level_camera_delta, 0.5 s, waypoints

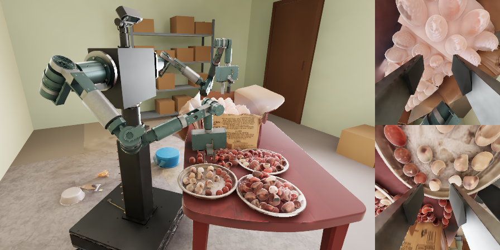R 103 487 866, 8 98 16, -100 8 1, 36. L 238 251 1296, 0 100 0, -82 0 -57, 40. Camera 578, 0 34 94, 100 0 0

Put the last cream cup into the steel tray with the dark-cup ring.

R541503697519489487498 L500500500500500500499
